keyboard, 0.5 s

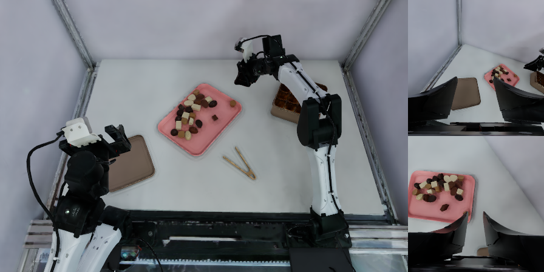R 124 817 743, -71 57 42, 53 3 85, 33. L -283 649 396, -20 7 98, 95 -21 21, 90. Camera 946, -1 86 51, 100 1 0

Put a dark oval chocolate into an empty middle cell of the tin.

R> a68 f58 s18 q11 l1 z7
